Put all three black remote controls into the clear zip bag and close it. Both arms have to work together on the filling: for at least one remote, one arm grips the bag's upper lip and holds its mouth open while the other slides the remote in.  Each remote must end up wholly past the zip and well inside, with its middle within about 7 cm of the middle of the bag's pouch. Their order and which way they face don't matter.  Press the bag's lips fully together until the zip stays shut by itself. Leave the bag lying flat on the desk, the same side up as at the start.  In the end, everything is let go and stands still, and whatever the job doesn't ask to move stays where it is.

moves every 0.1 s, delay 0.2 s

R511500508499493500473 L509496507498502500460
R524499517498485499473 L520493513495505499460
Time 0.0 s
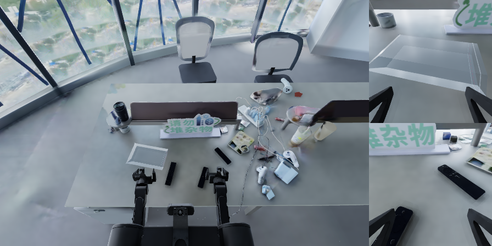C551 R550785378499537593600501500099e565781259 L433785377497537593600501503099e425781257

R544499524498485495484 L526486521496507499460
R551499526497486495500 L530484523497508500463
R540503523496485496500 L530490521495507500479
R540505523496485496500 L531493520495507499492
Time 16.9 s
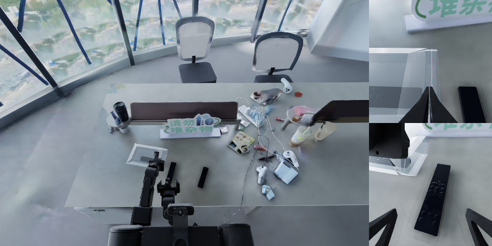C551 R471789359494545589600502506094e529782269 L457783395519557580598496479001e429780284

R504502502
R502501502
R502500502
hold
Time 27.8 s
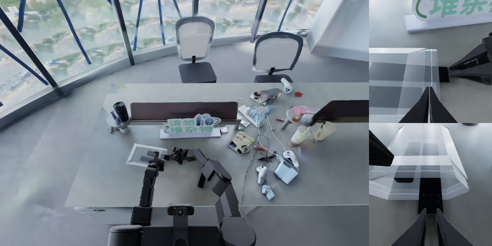C551 R471796405415549519521500598013e550737343 L456783395519557580598496480001e429780284

R463492500500502502500
R468491500500501503500
R481494501
R486496502500501501500
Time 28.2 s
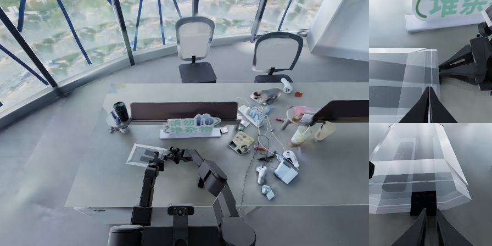C551 R463797406416550523527500596013e545737343 L456783395519557580598496480001e429780284

R486496503
R483496502500501500500
R482496501
R482496500501500500500
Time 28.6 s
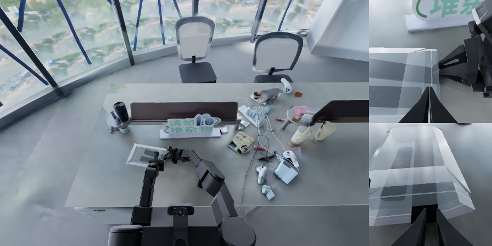C551 R461797408417549525529501596014e542737343 L456783395519557580598496480001e429780284

R482496500
R483495499500500500500
R487496499
R489495498
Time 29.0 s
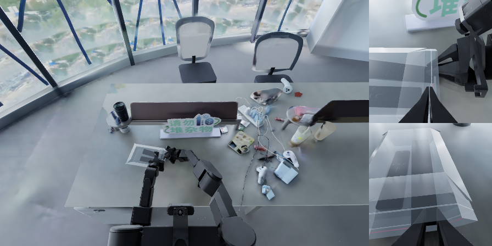C551 R458797408417549527531501595014e539736344 L456783395519557580598496480001e429780284

R490496498
R490496497
R490496498
R490496497
R490496497
R492496498
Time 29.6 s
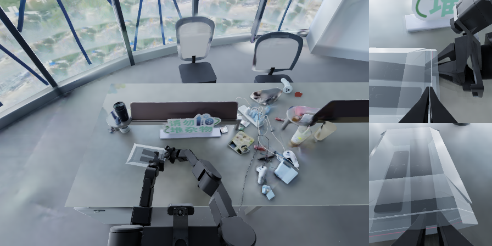C551 R457796409417550527531501595014e538736344 L456783395519557580598496480001e429780284

R506493495
R521490492
R534488489502498503500
R531492494
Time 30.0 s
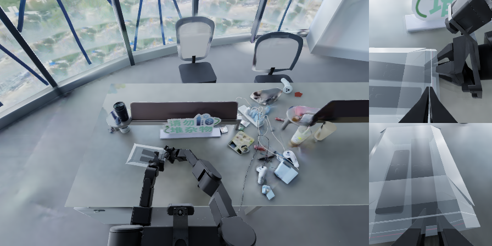C551 R458795407418551525530501595014e542737343 L456783395519557580598496480001e429780284

R525488493502503503540
R520481487502505504540
R522481479502504504540
R528486480502511503526
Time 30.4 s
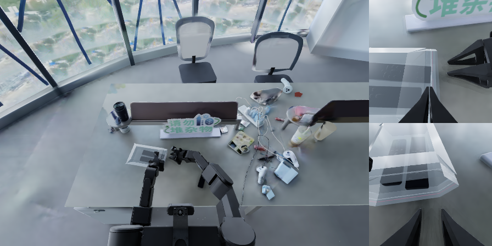C551 R471794404419551530535501594046e558745336 L456783395519557580598496480001e429780284

R523483479503517503514
R514480469503516505505
R511478466503515505500
R516477472504516504500
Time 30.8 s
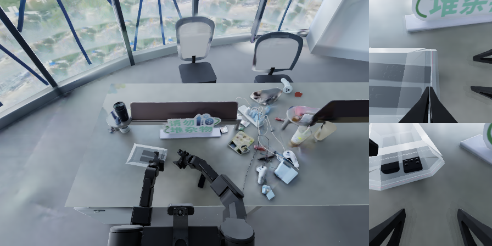C551 R483794398429552548557501582071e571756322 L456783395519557580598496480001e429780284

R519478474505517503500
R519482474504517502500
R518483472503517502500
R519483474503518503500e497521459
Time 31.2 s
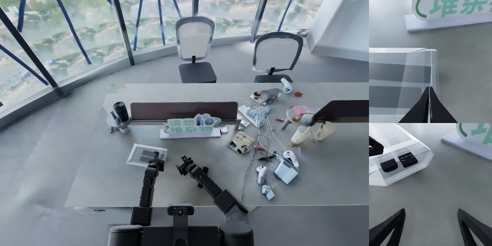C551 R491791389444550566577501564071e576767306 L456783395519557580598496480001e429780284

R518483475503518503500e493520460
R516485475502518503500
R510483475503517504500
R512483477504518504500
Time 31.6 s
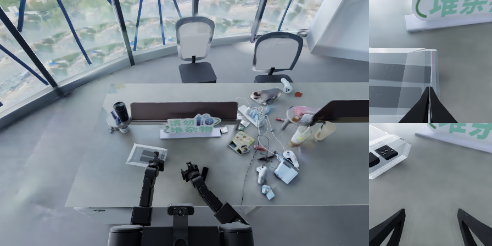C551 R502790380467550580592498540071e574774291 L456783395519557580598496480001e429780284

R514487477503518504500
R514489477502518503500
R515489478502519503500
R514490479502519503500
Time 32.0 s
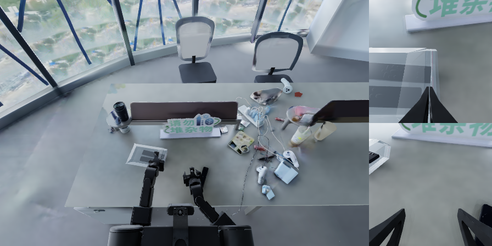C551 R509788372490548587599498513071e568779279 L456783395519557580598496480001e429780284

R515492479502519503500
R517494479502519503500
R518494479502518502500
R510495487501511502500
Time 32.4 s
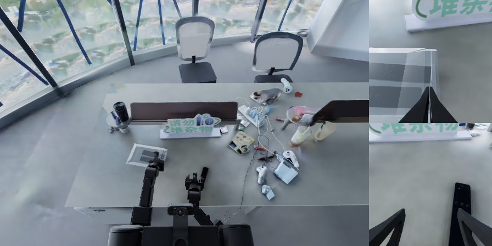C551 R517786364514546588599498485071e559782270 L456783395519557580598496480001e429780284

R507500490501506502500
R510502492502505501500
R511506490500505501500
R508506491500504501500
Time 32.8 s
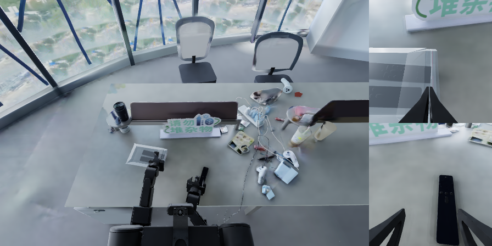C551 R521787359524545586596500474071e555783264 L456783395519557580598496480001e429780284

R507503494501504501500
R506505494500503501500
R505506495500503501500
R505506495
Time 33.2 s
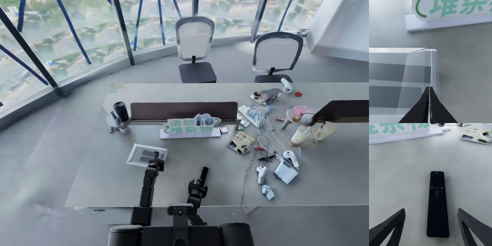C551 R523789356527545585595500469071e555783261 L456783395519557580598496480001e429780284

R505507495499503500500
R504505495
R502503497e503500501
R501501499e503500503
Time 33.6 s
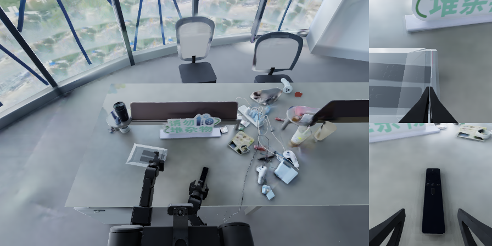C551 R525791355530545584594500467071e555783260 L456783395519557580598496480001e429780284

hold
R501499501
R501499502
R501499501
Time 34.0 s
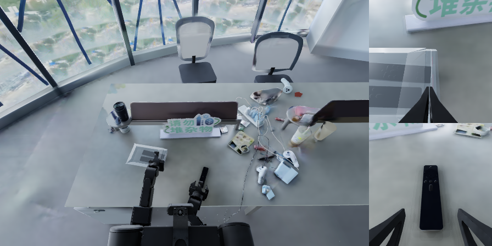C551 R525791354531546583594500465071e555783259 L456783395519557580598496480001e429780284

R501499501
hold
R501499501
hold
R500498502
R500498501
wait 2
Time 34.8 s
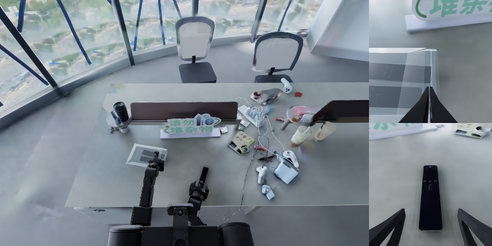C551 R525791354531545584594500465071e555783260 L456783395519557580598496480001e429780284

hold
R501507502
R501514503
R502520503
R502522503
R503514502
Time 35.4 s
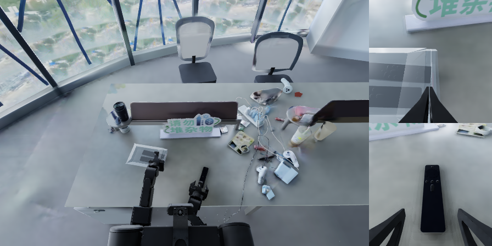C551 R525795355529545584594502466071e555783260 L456783395519557580598496480001e429780284

R503507500
R503501501
R503501500
R503501501500501500460
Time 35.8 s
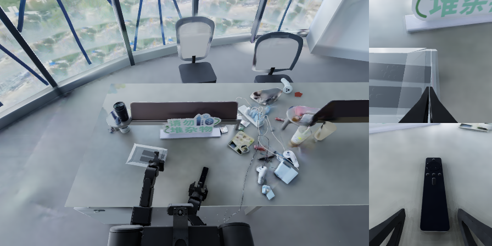C551 R524798355529545584594501467071e555783260 L456783395519557580598496480001e429780284

R503501501500501500460
R503502500500501500460
R501501500500500500462
R500501500499500500465
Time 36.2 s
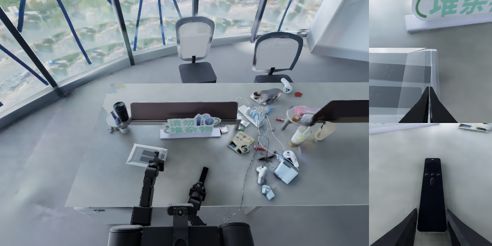C551 R525798356530545584594501466036e555783260 L456783395519557580598496480001e429780284

R501501500499500500465
R501501499500500500465
R499482502500497500490
R498464504499493500490
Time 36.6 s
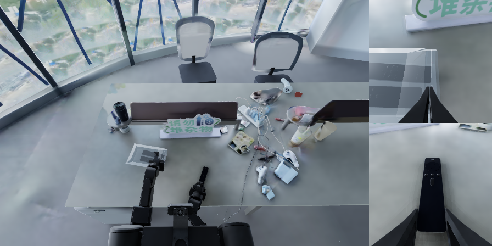C551 R525798356530545584594501466036e557783261 L456783395519557580598496480001e429780284

R494465511502486501490
R490471517506481502490
R491485516503480502490
R492488514502481501490
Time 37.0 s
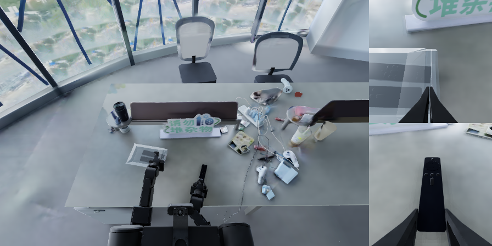C551 R524792359516548586598500482036e564781264 L456783395519557580598496480001e429780284

R491486515503481501490
R490486516504480501490
R490487515503480500490
R490488514502481500490
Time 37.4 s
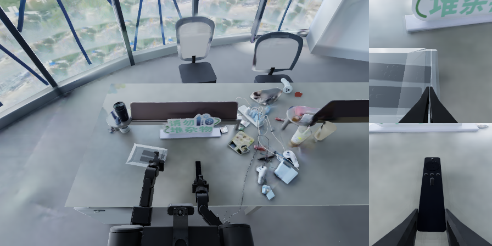C551 R521792365491549587600501509036e578777271 L456783395519557580598496480001e429780284

R489488515503481501490
R490492515502481500490
R493497516501481499490
R493499516500481498490
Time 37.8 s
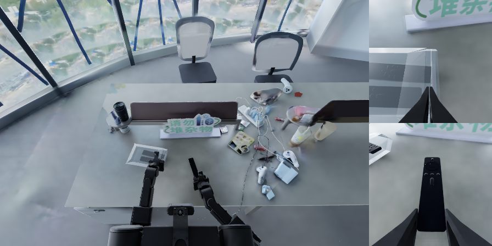C551 R516789370467547582593502537036e588771279 L456783395519557580598496480001e429780284

R493500516500482498490e514484524
R492500516501482499490e511484525
R493501516500482499490
R496501518500482498490
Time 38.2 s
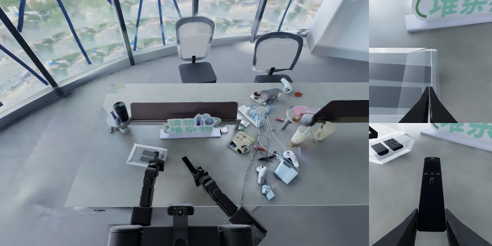C551 R512788375445547569579502561036e595764289 L456783395519557580598496480001e429780284

R494501518500482498490
R492504517500483498490
R493504516500483498490
R493504517499482498490
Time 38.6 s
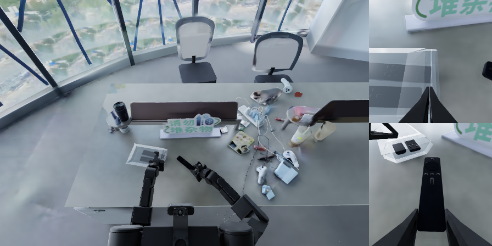C551 R508788380429547552560500580036e597756301 L456783395519557580598496480001e429780284

R493503517499484499490
R494503516499487499490
R489504510499489500490
R487503505499493500490
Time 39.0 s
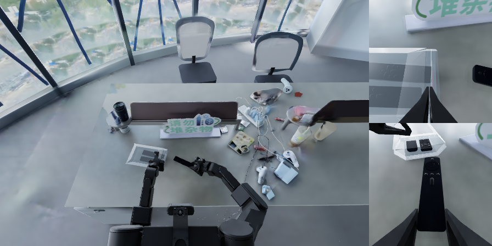C551 R508788386420549535540499592036e596749313 L456783395519557580598496480001e429780284

R488502504499494500490
R488500502500491500490
R488500506501491500490
R487499508501491500490
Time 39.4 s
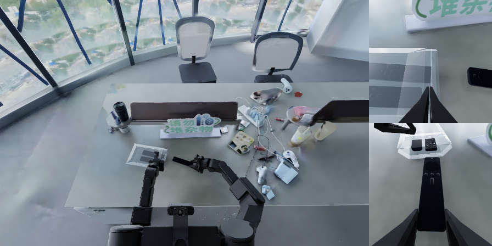C551 R506789388416548526530501595036e593746319 L456783395519557580598496480001e429780284

R488501506500492499490
R490502503500496499490
R492501500
R492501496
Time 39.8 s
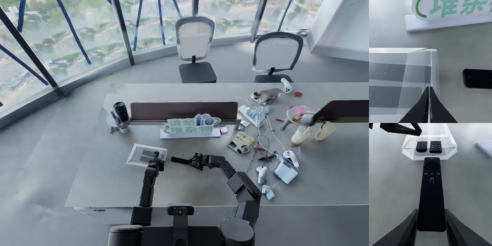C551 R505788391415549520522500597036e590743325 L456783395519557580598496480001e429780284

R492501496
R492501496
R492501496
R492500497
R494499498
R497499499
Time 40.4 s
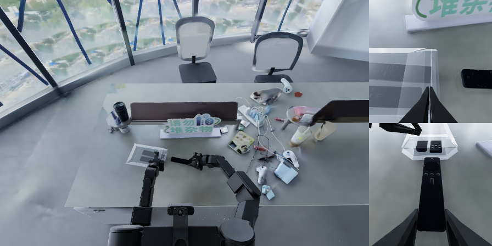C551 R504789390415549519522500598036e589743325 L456783395519557580598496480001e429780284

hold
hold
R488503501500499500490
R477507503500498500490
R468508505
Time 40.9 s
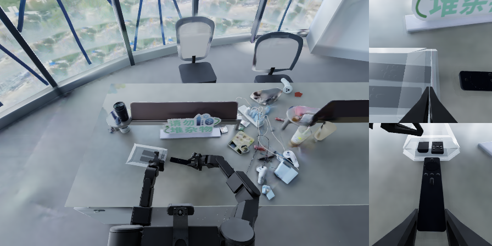C551 R503789390415549518521500598036e587743326 L456783395519557580598496480001e429780284

R469507507499499500490
R486505507
R489504507
R489504508
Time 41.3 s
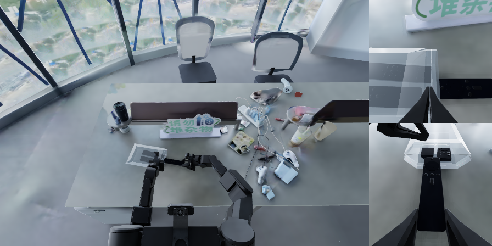C551 R490792390413548515517501599036e579745330 L456783395519557580598496480001e429780284

R484502507
R487500504
R492500504
R495502505
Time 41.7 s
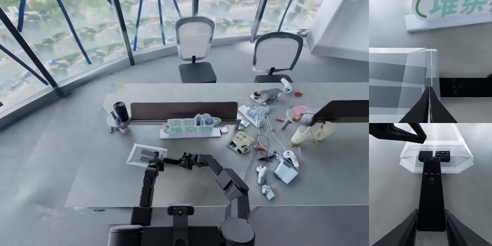C551 R485792392414548515518501598036e574745332 L456783395519557580598496480001e429780284

R493502505
R491500504
R493499504
R494500504
